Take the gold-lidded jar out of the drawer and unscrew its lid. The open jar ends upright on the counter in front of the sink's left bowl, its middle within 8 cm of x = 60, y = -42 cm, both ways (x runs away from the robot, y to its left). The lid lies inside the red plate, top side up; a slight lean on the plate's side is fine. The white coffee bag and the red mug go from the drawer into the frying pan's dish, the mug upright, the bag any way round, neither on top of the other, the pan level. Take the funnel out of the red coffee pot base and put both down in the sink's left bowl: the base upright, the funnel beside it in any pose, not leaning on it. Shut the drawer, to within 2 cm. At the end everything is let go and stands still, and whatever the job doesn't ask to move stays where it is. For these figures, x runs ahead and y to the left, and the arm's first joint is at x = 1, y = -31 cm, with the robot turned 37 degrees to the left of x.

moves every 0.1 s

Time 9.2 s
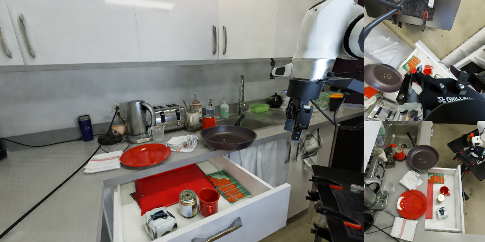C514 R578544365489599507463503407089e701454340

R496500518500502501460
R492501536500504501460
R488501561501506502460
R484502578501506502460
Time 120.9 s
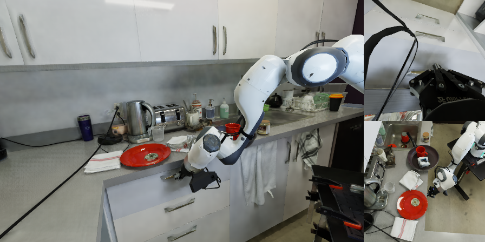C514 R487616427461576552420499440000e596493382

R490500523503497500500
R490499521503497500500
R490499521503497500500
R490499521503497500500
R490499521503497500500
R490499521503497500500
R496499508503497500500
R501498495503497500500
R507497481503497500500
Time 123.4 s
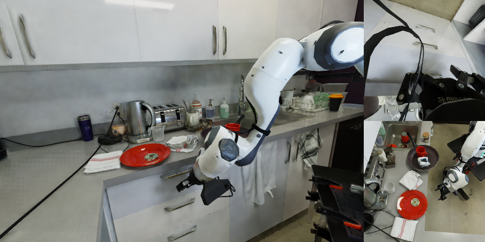C514 R496612407459575553422501438089e599482371

hold
hold
hold
hold
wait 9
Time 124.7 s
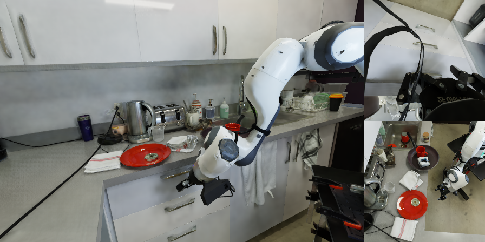C514 R496612407460575553421501438089e599482371

done
